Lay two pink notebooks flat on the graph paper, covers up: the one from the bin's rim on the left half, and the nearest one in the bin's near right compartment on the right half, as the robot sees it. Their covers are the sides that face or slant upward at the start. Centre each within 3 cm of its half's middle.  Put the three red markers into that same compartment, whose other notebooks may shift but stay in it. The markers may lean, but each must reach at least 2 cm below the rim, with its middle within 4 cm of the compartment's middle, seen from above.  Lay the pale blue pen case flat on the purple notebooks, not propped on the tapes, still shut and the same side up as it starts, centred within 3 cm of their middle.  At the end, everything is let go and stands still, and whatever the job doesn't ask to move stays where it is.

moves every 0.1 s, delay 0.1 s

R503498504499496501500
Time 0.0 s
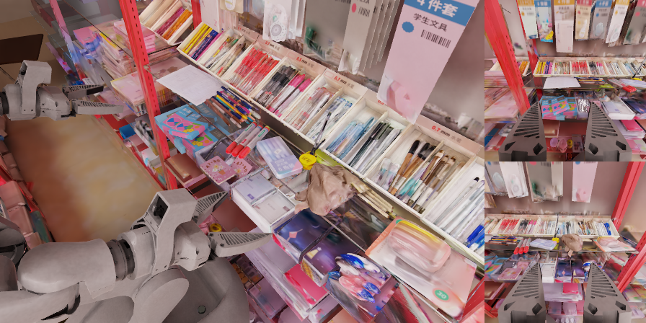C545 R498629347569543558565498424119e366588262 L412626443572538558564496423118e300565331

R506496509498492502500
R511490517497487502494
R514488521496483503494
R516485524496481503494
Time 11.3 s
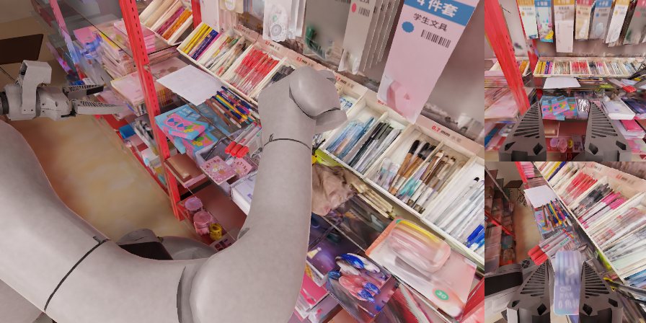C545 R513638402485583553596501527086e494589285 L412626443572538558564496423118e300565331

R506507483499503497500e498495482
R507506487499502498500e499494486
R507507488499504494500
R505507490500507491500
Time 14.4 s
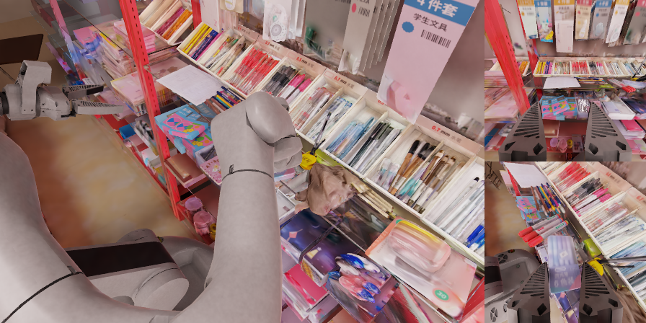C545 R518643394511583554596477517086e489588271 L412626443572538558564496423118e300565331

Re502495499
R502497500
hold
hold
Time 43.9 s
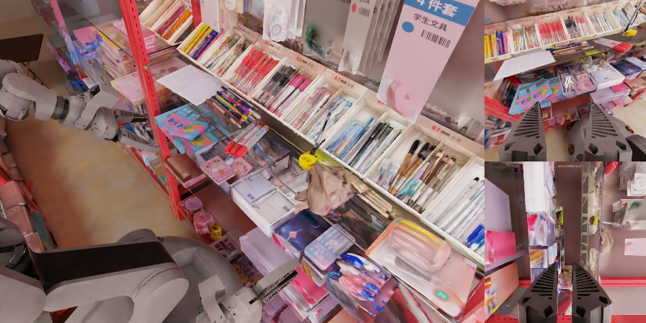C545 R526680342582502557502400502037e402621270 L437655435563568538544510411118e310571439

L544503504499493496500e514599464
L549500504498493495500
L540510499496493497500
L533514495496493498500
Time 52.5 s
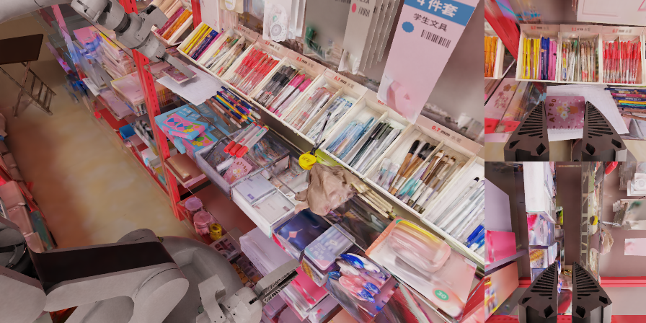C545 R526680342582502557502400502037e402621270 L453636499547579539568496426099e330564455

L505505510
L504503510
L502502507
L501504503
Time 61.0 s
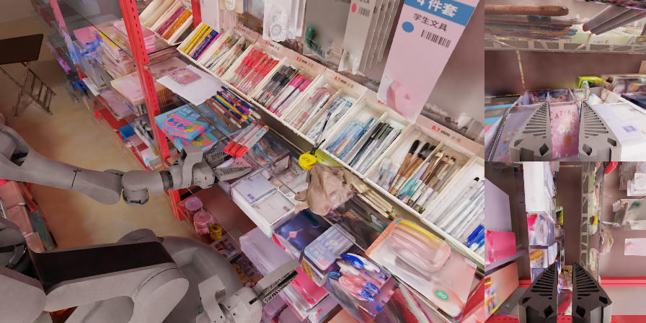C545 R526680342582502557502400502037e402621270 L503686440586521547549496413077e356628404

L507509507
L503506504499500500495
L501503502499500500495
L500502501500500500495
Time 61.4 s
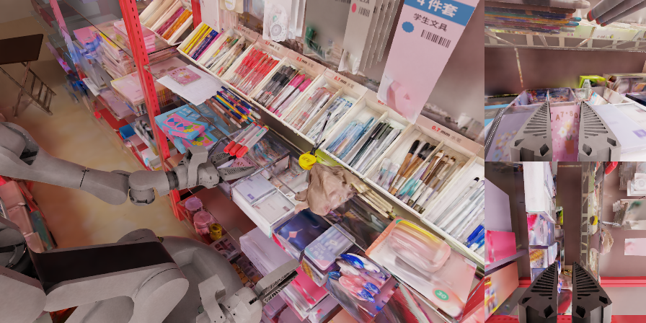C545 R526680342582502557502400502037e402621270 L505687442586520547549496413073e360627405

L499503501500500500495
L499502501500500501495
L499502501499500501495
L499495501499499500507
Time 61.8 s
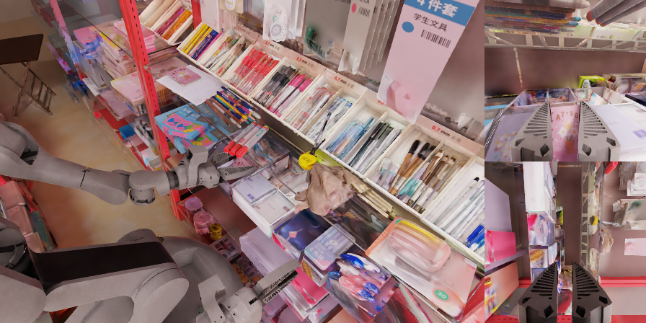C545 R526680342582502557502400502037e402621270 L505687442586521547549496413073e360627405

L498489501
L498480500
L497476500
L496471499
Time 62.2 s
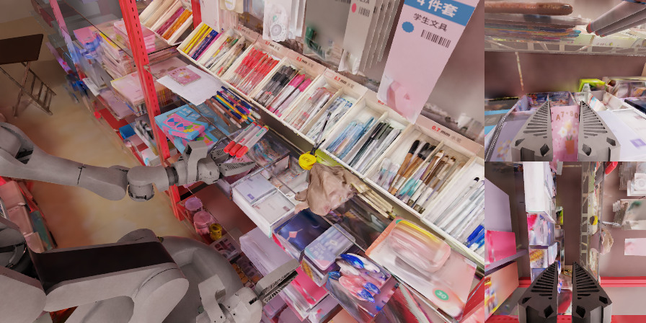C545 R526680342582502557502400502037e402621270 L505681442586520547549495413073e356627405

L496468499
L496473498
L497479498
L497490499
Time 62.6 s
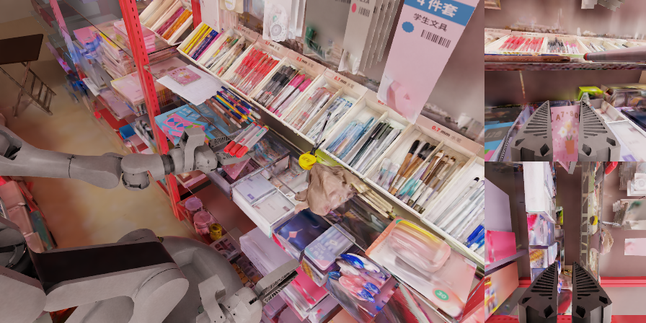C545 R526680342582502557502400502037e402621270 L504669441586520547549495413073e350627405

L498497501
L498502501
hold
hold
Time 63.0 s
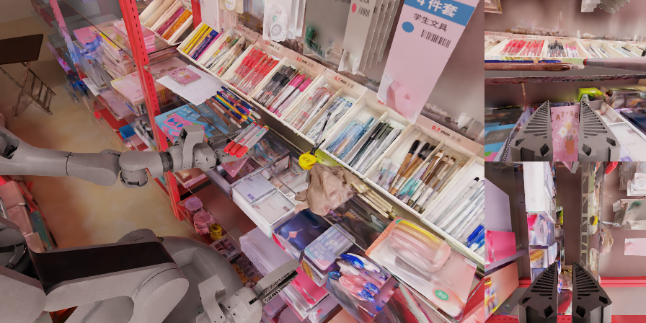C545 R526680342582502557502400502037e402621270 L504668441586520547549495413073e348627405

hold
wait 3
L489497500499502502500
L477495500498503504500
L467494498498503506500
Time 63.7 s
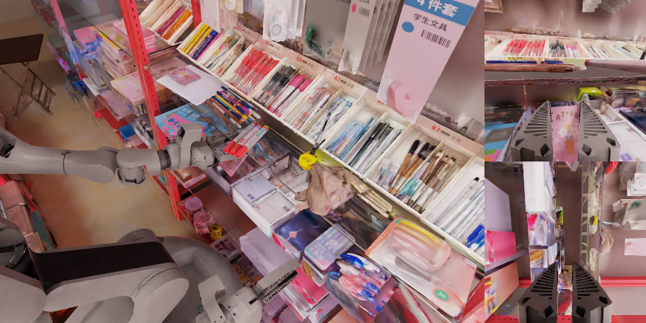C545 R526680342582502557502400502037e402621270 L499666442586523546548495412073e343625406

L463495496498504507500
L463495496498504507500
L463496496497504507500
L463495495497504506500
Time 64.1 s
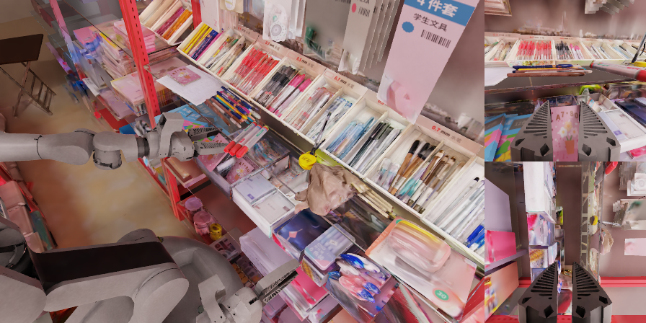C545 R526680342582502557502400502037e402621270 L485663442585532541545496411073e328620409

L462495495497504506500
L476499495498503505500
L477496496498503505500
L471490500497502505500
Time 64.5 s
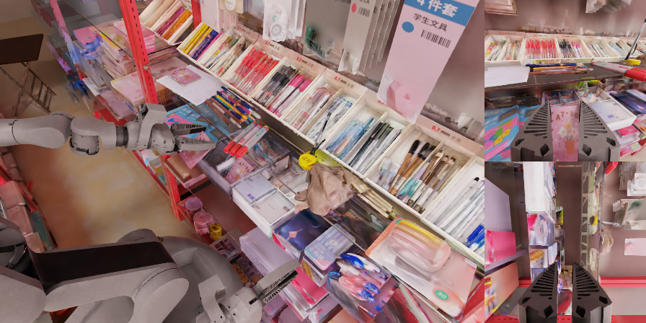C545 R526680342582502557502400502037e402621270 L474661442584539537542496409073e317613412

L466487500497502506500
L479495496498502505500
L479484502498499506500
L472469513496496507500
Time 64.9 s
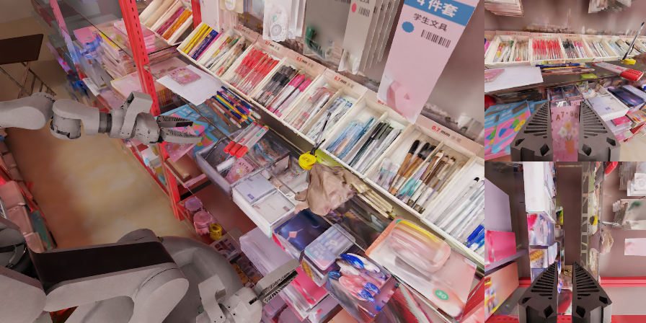C545 R526680342582502557502400502037e402621270 L464655444581547535542495410073e309607413

L472458517496495508500
L476458517496494508500
L488456527497493507500
L497457535496493506500
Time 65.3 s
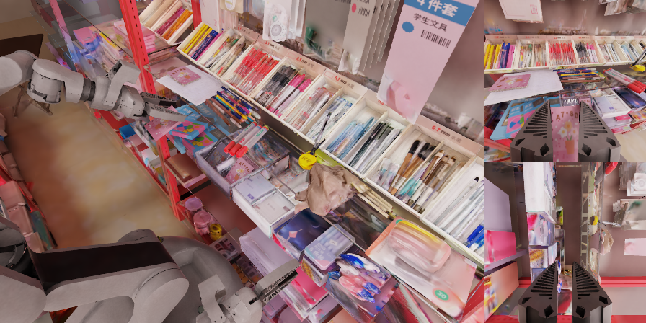C545 R526680342582502557502400502037e402621270 L454642451572558538550495414073e310606414

L513467538496495504500e562519538
L523478540496497503500e521457580
L525486544497497504500e499409599
L512492536499496504500e493420571
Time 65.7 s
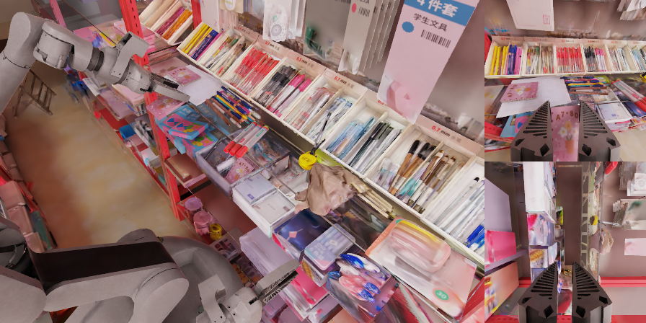C545 R526680342582502557502400502037e402621270 L460633462567565535553490416073e325605430

L511495540500495504500e507442547
L518498537498497503500
L524495538497497502500
L517492526e516473520
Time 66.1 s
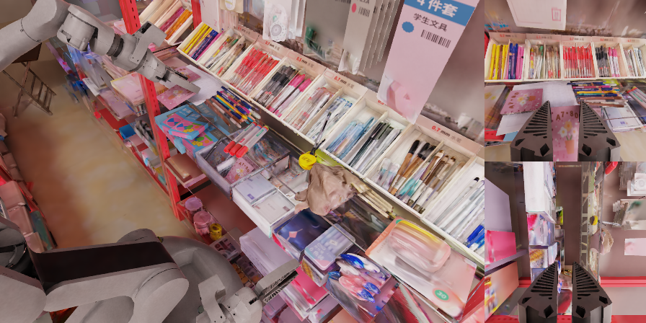C545 R526680342582502557502400502037e402621270 L465634473562570536557491418073e328587447

L518492525499498500500e516470520
L519496530498498501500
L521493533498497501500
L518492523498498501500
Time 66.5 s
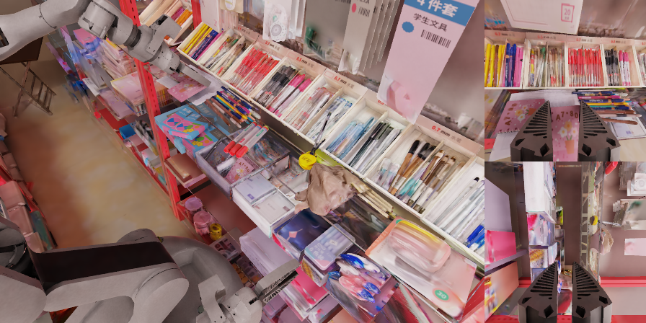C545 R526680342582502557502400502037e402621270 L471634482560573534559489420073e336579454

L515498515e514485510
L511504512e508484508
L507503516
L507503513500498500500
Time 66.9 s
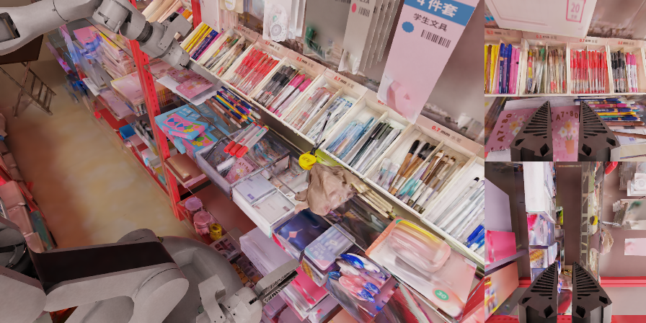C545 R526680342582502557502400502037e402621270 L476636487559574533560489420073e342576457

L506505508
L505502506e503492503
L503503504e500490503
L502499507
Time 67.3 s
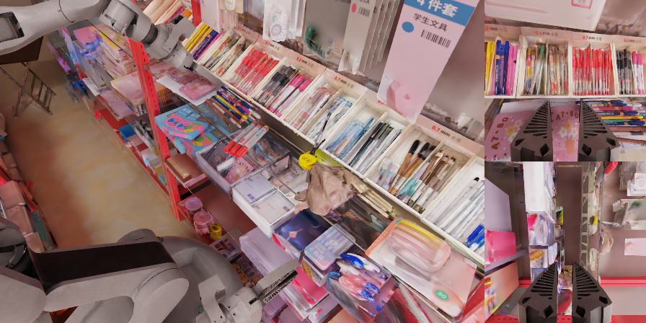C545 R526680342582502557502400502037e402621270 L478639488558575533560488421073e344575458

L502501505
L501504504
L501505504
L501505503e499494501
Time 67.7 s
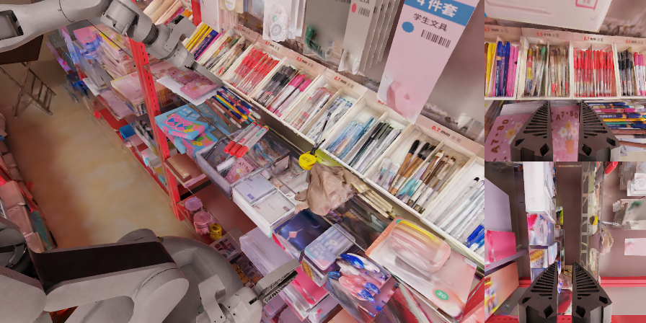C545 R526680342582502557502400502037e402621270 L478639489558574533560488421073e344574459

L501503503e499494502
L501497505
L501498502
L501498501
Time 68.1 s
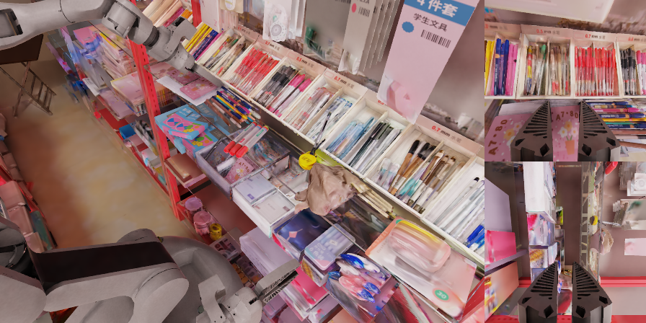C545 R526680342582502557502400502037e402621270 L478640490558574533560488421073e344573459

L501498501
hold
hold
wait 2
L501500500500500500514
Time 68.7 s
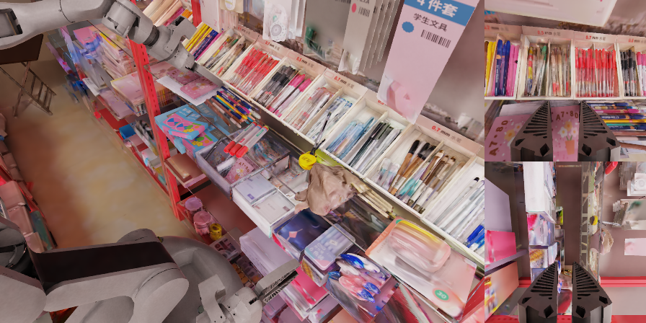C545 R526680342582502557502400502037e402621270 L478640490558574534561488421073e344573459

L501500500500500500509
hold
hold
hold
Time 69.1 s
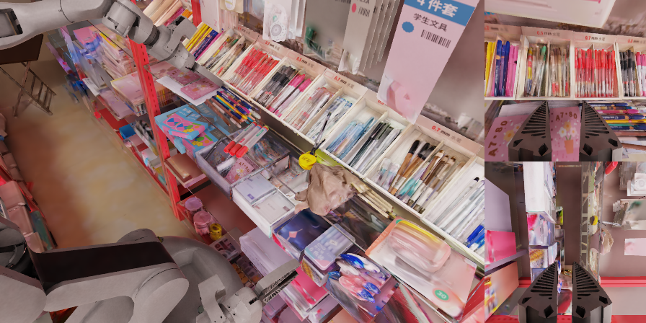C545 R526680342582502557502400502037e402621270 L479640490558574533560488421082e344572459

hold
L497492498
L495483495
L496471485503503498495
L496466476505505498495
L495467468506506498495
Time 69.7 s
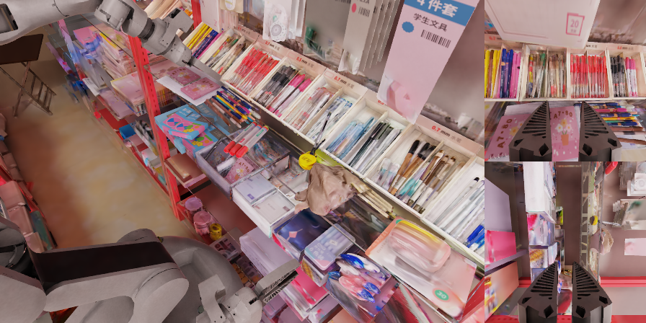C545 R526680342582502557502400502037e402621270 L477630484560572534558489419076e341569459

L497466466506506497500e487481499
L497468467506506498495e489481499
L497468471506505498495
L499473478505504498495
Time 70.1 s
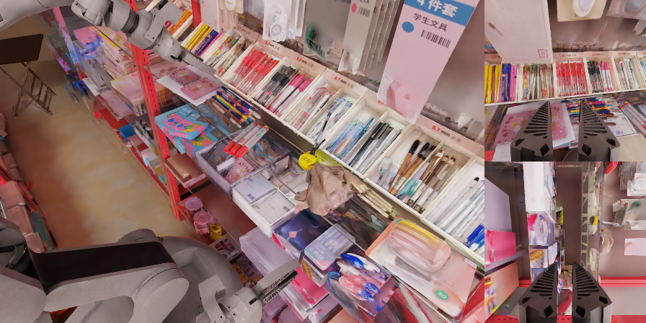C545 R526680342582502557502400502037e402621270 L476619472565568534552493415071e337564458

L500481483503503498500
L500489491
L500495497
hold
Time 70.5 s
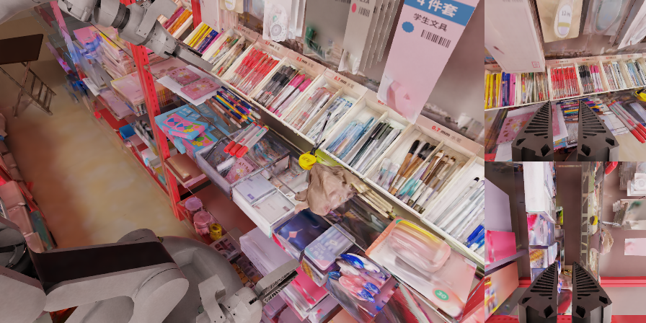C545 R526680342582502557502400502037e402621270 L476613467567566534549495413067e336561458

hold
L501500499e500501500
L504503497501501500500e503506500
L509507493501502499500e506514501
L514509491502503498500e509522500
L516516486502504498500e511529499
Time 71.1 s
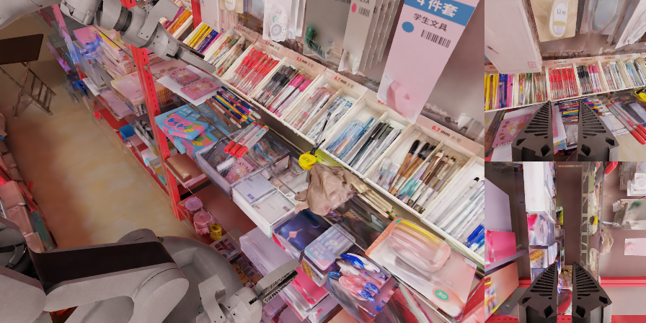C545 R526680342582502557502400502037e402621270 L479614465569564534547496412067e339566458

L519521481502504498500e514535497
L522524476501504498500e517540494
L524524473501504497500e519544490
L525524470501504496500e519548485
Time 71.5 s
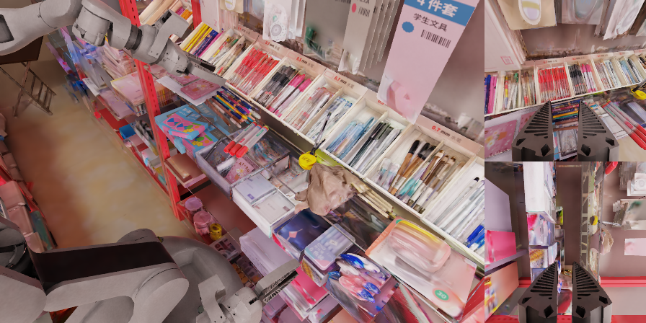C545 R526680342582502557502400502037e402621270 L486621459572560533543498410067e344578457

L526525464501504496500e520551479
L525524461501503496500e522552474
L524521459501502496500e522551468
L523518459500501496500e522550462
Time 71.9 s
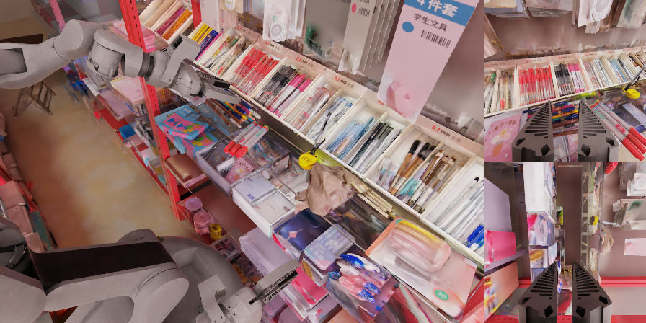C545 R526680342582502557502400502037e402621270 L496628447577554533540498408067e352597448

L521514458500500496500e522548456
L518511459500498496500e521544451
L516508461500497497500e520539447
L513504464499496498500e520533445
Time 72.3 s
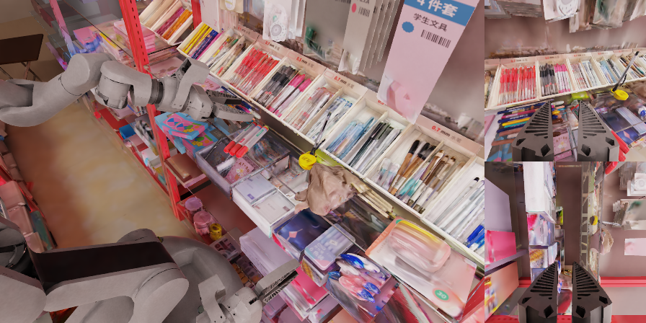C545 R526680342582502557502400502037e402621270 L504632433580548536542498409067e360615432

L510500467499495498500e518528443
L506497472499494498500e515522443
L503496475498494499500e514517444
L500494480498494500500e513511446
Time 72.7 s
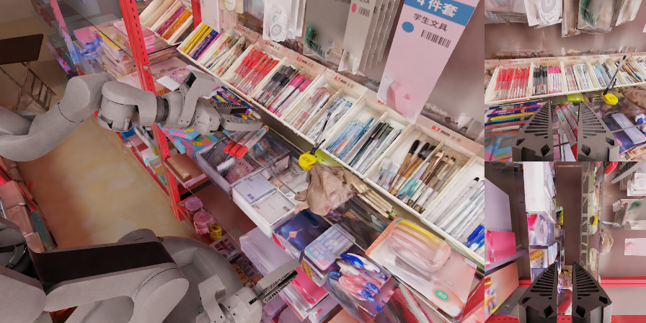C545 R526680342582502557502400502037e402621270 L508630422578545544550497414067e368625408

L498493484498494500500e512507450
L497494487498493501500e511503454
L495495491498494501500e510500460
L495495494498495501500e508498466
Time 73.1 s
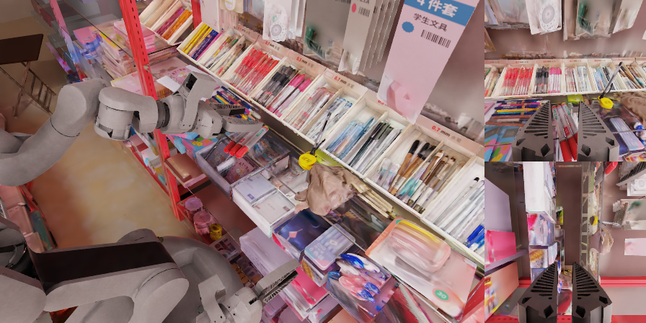C545 R526680342582502557502400502037e402621270 L507626418574545550558496419067e373627391

L494497496499495501500e506498473
L496497496499496501500e505497480
L497500498e503498488
L498501499e501499495
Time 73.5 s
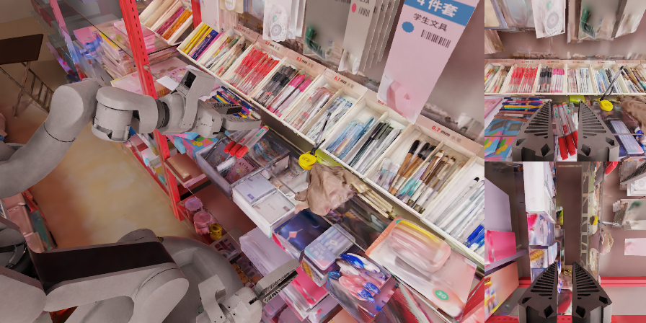C545 R526680342582502557502400502037e402621270 L506624417571546553562495422067e375627382

L498502499
L498502500
L499502500
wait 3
L501509503500497501500
Re501501500 L502509503500497501500e502499497
L504513503499495500500
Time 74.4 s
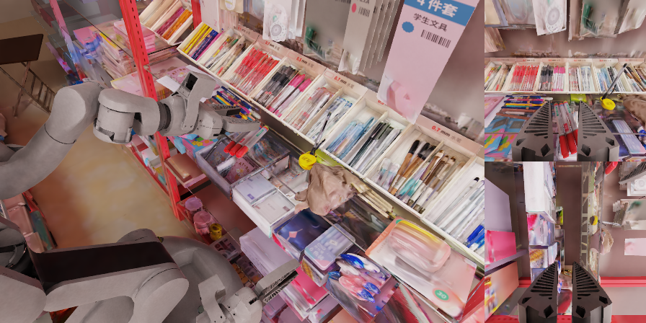C545 R526680342582502557502400502037e402621270 L506626418569547555564496423067e376627381

L505519505499492500500
L506524505499491500500
L505515503499494500500
L504512503499495500500
